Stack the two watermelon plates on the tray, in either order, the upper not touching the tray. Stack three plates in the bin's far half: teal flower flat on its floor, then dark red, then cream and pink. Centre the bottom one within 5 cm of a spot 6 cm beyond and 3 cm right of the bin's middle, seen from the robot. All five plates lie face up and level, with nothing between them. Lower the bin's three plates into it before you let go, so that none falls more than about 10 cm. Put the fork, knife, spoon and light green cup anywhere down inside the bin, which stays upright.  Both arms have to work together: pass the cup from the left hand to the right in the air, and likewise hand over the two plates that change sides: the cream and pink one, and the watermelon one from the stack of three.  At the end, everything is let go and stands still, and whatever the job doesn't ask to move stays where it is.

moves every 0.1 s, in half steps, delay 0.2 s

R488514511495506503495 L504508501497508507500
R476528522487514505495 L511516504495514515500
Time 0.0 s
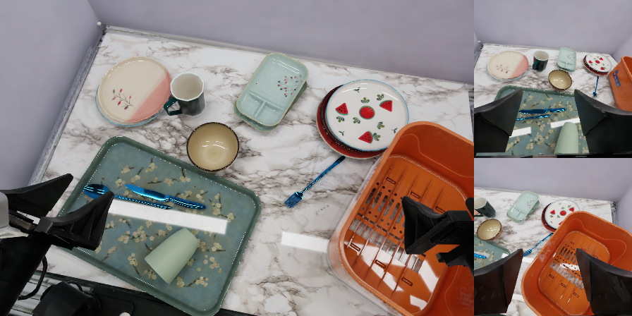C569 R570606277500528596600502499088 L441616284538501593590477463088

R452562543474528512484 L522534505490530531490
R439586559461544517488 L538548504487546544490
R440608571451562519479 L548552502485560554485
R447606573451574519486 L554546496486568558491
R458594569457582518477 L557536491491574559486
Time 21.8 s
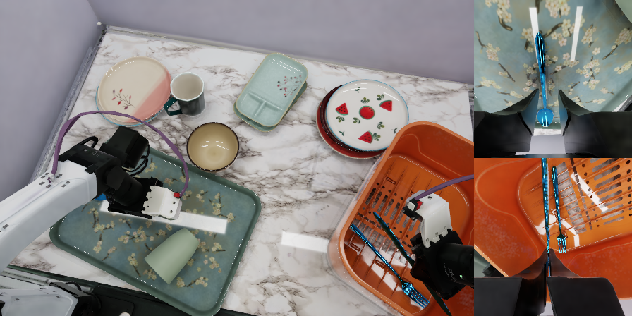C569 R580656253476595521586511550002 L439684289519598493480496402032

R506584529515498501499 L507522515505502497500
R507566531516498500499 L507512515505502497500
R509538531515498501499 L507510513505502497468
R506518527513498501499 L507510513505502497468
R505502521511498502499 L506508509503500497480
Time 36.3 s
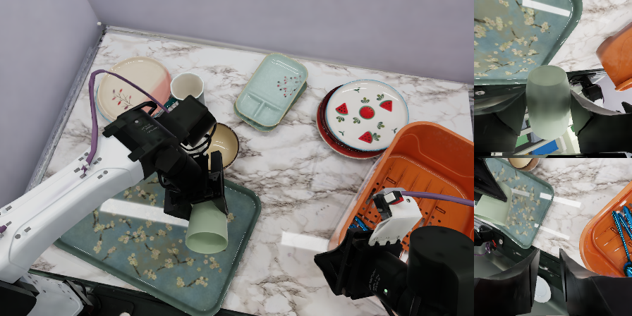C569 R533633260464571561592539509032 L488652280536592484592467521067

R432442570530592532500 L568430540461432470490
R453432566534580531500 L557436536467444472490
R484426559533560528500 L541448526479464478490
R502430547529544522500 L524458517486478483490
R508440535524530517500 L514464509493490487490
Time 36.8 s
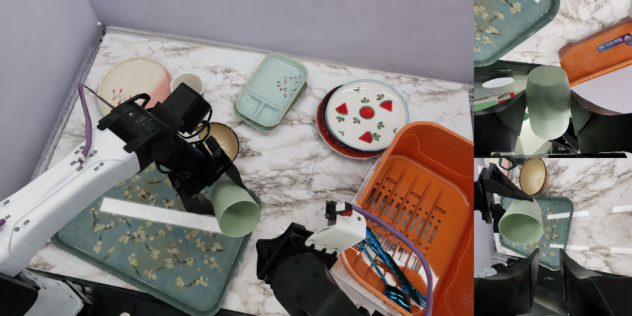C569 R513633265483564575585548478032 L497645286554583483570468564067

R504446526519522512500 L508468507495494489490
R501450522519516510500 L505470505498498490490
R500452520517514511500 L505470505498498490490
R502462516514512507500 L505472503500500490490
R503476512511510504500 L503476503500500492490
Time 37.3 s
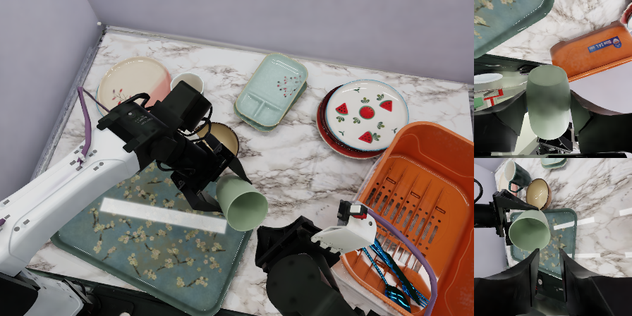C569 R513628269489559580579554471032 L499644287557581483565469570067

R503486505507506503500 L502482502
R503496503 L500488500
L500492498
L498496498
hold
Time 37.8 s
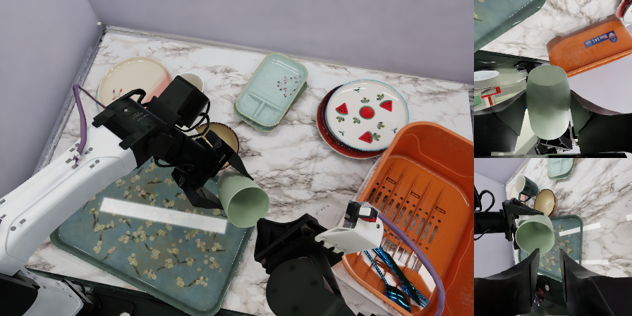C569 R513624271491554584576558470032 L500641288560578483563467570067

R502504498
R502504498
R502504498
R502504498
R502502498
R499504496
R497522513498496500500
R494542530497494503500
R484564549496494501500
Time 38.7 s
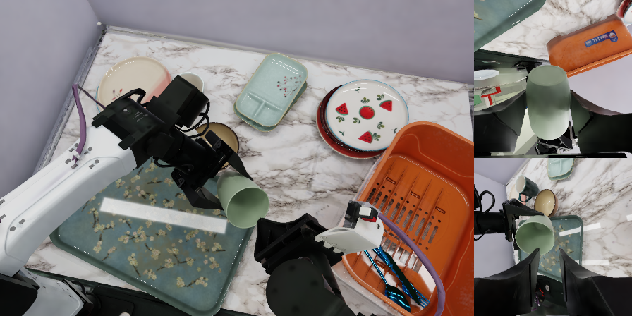C569 R513624271491553584575559471032 L500641288560578482563467570067

R474578557496494499500
R469560544498492498500
R473540526498492498500
R486516511500492500500
R493508508
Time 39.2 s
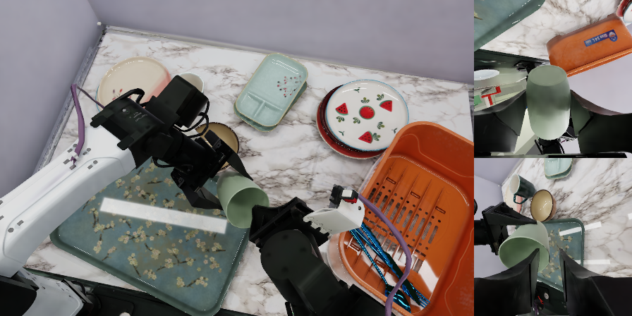C569 R511633278491555583575559469032 L500640288560578483563467570067

R497512505500496498467
R499516504499496496467
R498516502497498497480
R497512503498498500495
R498510502 L504500499
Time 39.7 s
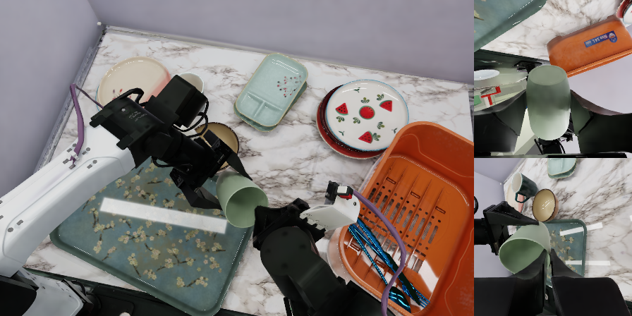C569 R510634279489554584576559472006 L499641288560578483563468571067

R498510502 L504500499
R498510500 L504498499502502498523
R498508500 L504498499502502498523
R500508500 L504498499502502498521
L502498500
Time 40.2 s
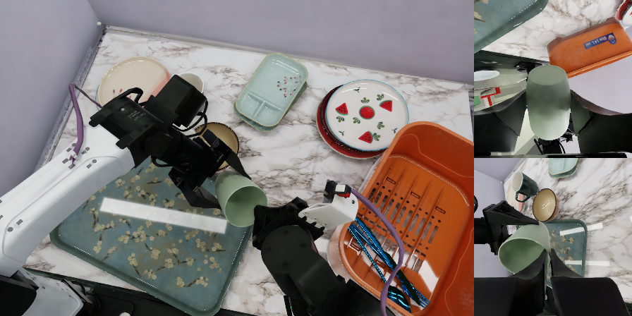C569 R510634280488554583576559473004 L499641288559579484563467571076

R513472483 L486482501
R521454465 L473466506
R564426445493498489497 L439450528510500498482
R602396432489494480497 L408444547518498496482
R642386440480488466497 L391478573539494489465
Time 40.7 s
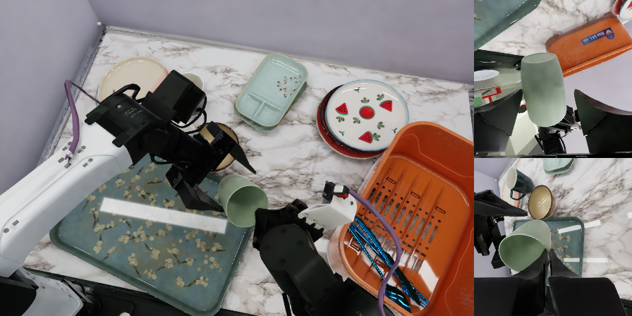C569 R511636278489557582577557470004 L499637289561577485563464569086

R672400445471482451497 L392512587554496486477
R689440446457474436497 L408546592564498484478
R687470438445466428497 L424566603570500482493
R679494438436460426497 L447560596564502484500
R673504439435456426497 L465546584556504485500
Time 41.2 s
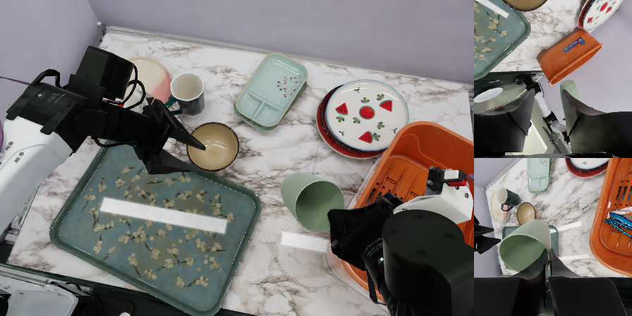C569 R541615274502565576584541464004 L479633304568572510553441561045

R637510443443456437497 L485520554541506489500
R603510448452456449497 L497508531527506494500
R553502460468462468497 L501508514514504497500
R522494471484472481497 L499514506506502499500
R506486480493480489497 L496518501
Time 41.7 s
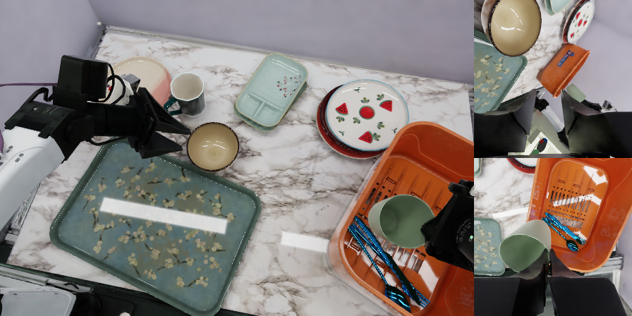C569 R571616268520583552595497468004 L473638316573562527549424543043

R501484485498486492497 L496520499
R499484488499490494497 L496518499
R499484488499492496497 L496510501
R498484490502494498497 L497504503
R498490492 L498504500
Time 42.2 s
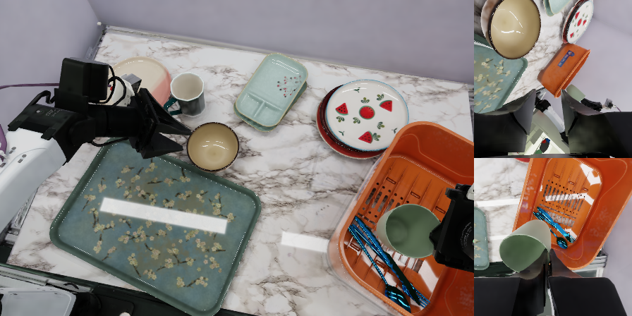C569 R573617266521585549597490477004 L473639316574561528548423541043

R497496497 L498504500
R497496497
R498496498
R500496498
R500496500
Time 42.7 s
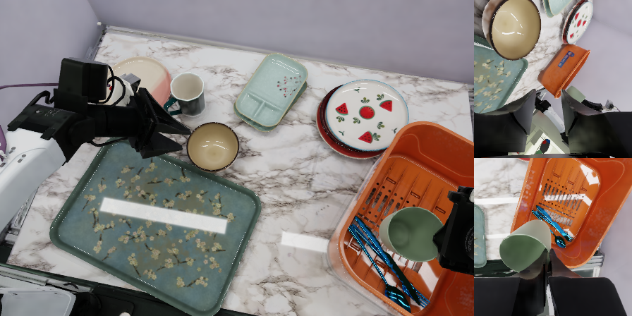C569 R573616265521585549597489479004 L473640316574561528548423541043

hold
hold
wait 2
R498524500495500505497
R495546497492498510497
R492598492484496518497
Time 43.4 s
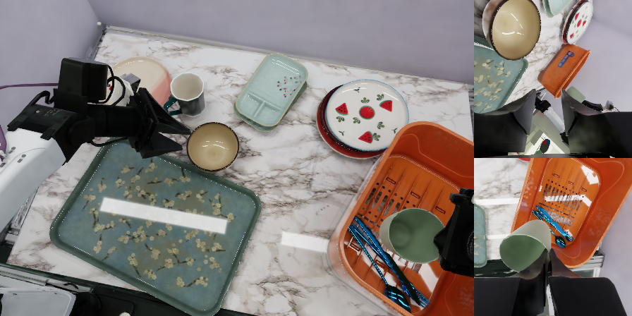C569 R573615265520584550597489479004 L472640316574561528548423541043

R491642488477496526497
R490668492477496528497
R486674501484494528497
R488648513494494520497
R492620520503494514497
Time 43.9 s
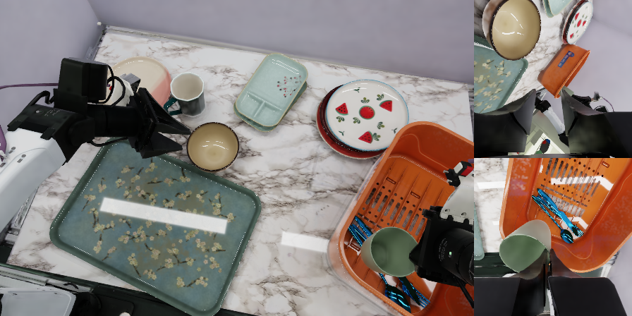C569 R572636259510593536598498480004 L472640316574561528548423541043

R497586525510496506497
R499572523513498503497
R502548516510498500497
R503530512506498501497
R502516508
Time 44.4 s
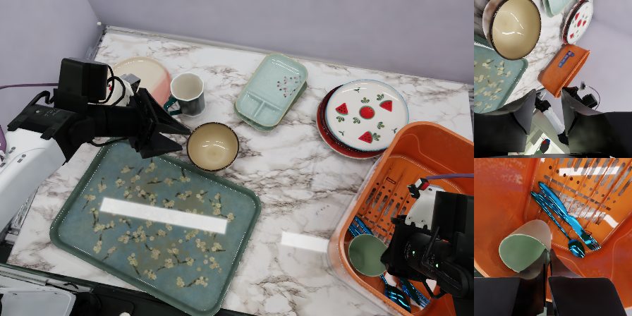C569 R570657260503594534598504481004 L472640316574561528548423541043

R501514504
R502514498498500502529
R501514494498500500529
R500514492496500501525
R500512492
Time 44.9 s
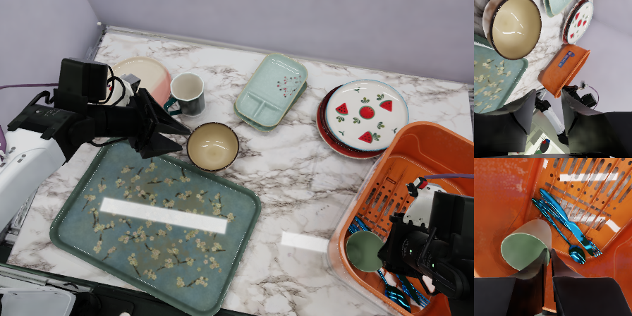C569 R571658262503593537598505482018 L472640316574561528548423541043

R501484494
R501460496
R495416513499496496500
R488376531500494492500
R473378572498484482495
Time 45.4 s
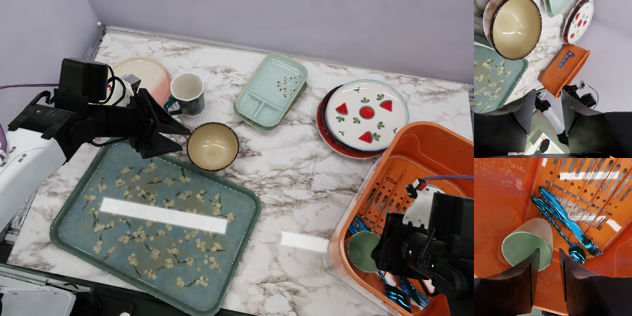C569 R571657262502593537598505482032 L472640316574561528549423541043

R456406596492478473495
R450454616485474462493
R452480627486474454500
R464510633493476448494
R471528636498474445500
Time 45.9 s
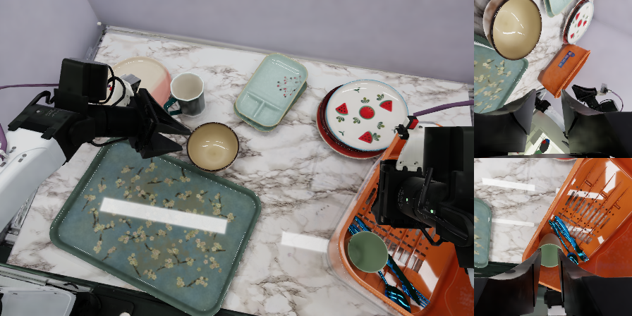C569 R562636283506590543600495497025 L472640316574561528549423541043

R480556633502472444494
R487570642506470445500
R490584648511468446500
R491588652515468448500
R488586648517468449500
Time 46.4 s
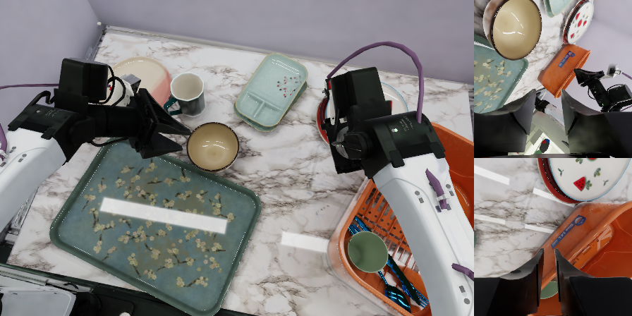C569 R555648308522588541593469518018 L472640316574561528549423541043

R485582647520468452500
R487560626520474459500
R490538603519478467500
R493506569517488476500
R493484544517494484500
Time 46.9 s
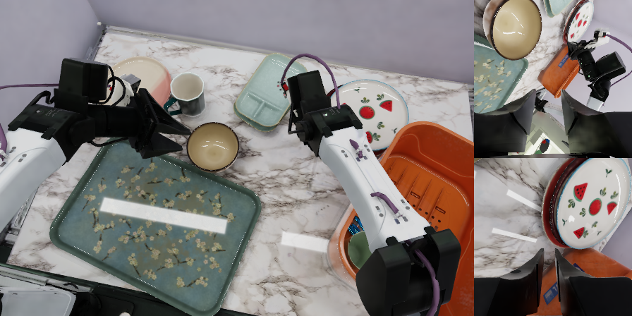C569 R553670330533581549578448535018 L472640316574561528549423541043

R494474530514498489500
R492480520510500492500
R493482514508500492500
R492484512507502492500
R492488510507502494500
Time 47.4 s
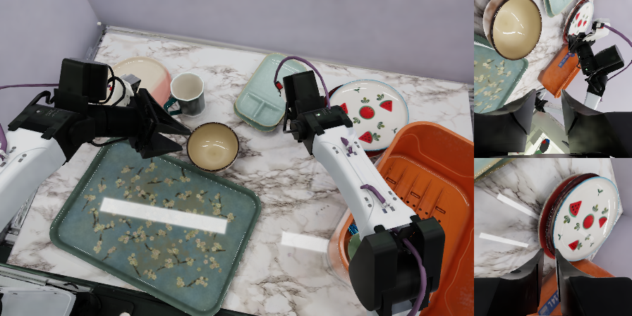C569 R553672336535577554573442536018 L472640316574561528549423541043

R495496505
R502506500
R505510497
R503510497
R503508497
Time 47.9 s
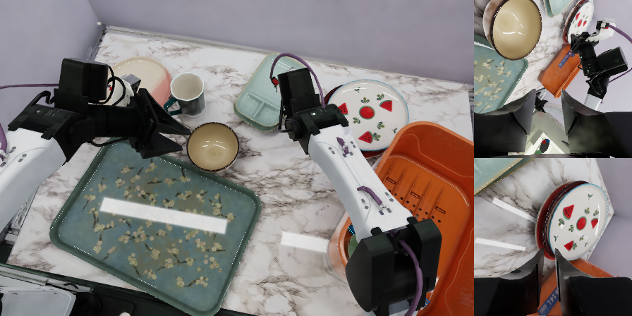C569 R552669338537573557571438534018 L472640316574561528549423541043

R503504497
R502502498
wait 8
R513512503498500502500
R525524509497500505500
R527532512
R532540513
R529544512
